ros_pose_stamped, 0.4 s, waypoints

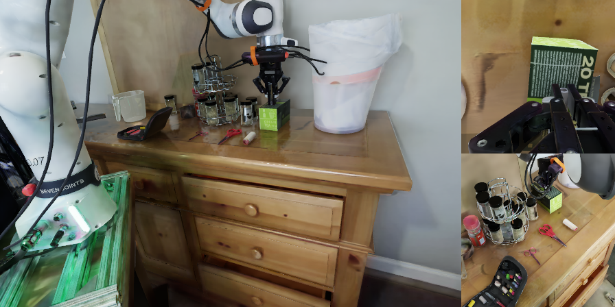R 629 205 93, 0 0 -100, -70 71 -1, 11. Camera 219 -593 335, 25 86 -44, 94 -33 -10
pose: {position: {x: 0.6289, y: 0.2045, z: 0.0933}, orientation: {x: -0.379, y: 0.925, z: -0.002, w: 0.001}}
gripper: {position: 0.0113}

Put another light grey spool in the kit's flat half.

pose: {position: {x: 0.6289, y: 0.2045, z: 0.1053}, orientation: {x: -0.381, y: 0.925, z: -0.002, w: 0.001}}
gripper: {position: 0.0000}
